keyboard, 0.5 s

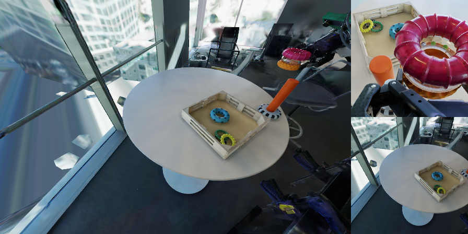R 537 222 557, -81 57 -13, -16 -1 99, 79. Camera 449, 1 72 70, 100 -1 0

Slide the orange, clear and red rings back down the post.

> x13
